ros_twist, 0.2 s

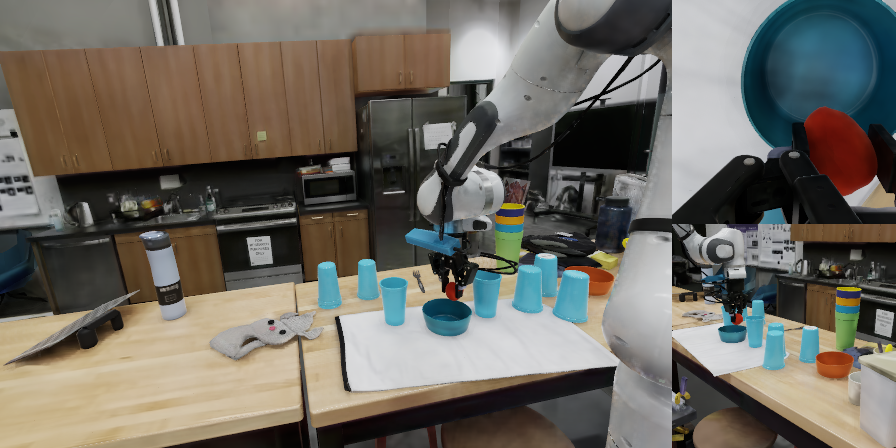R 463 -24 96, 0 -1 -100, 97 25 -1, 40. Camera -204 439 494, 94 -24 -25, -27 -96 -9

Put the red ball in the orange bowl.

twist: {linear: {x: 0.000, y: 0.002, z: -0.001}, angular: {x: 0.00, y: 0.00, z: 0.00}}
gripper: {position: 0.000}
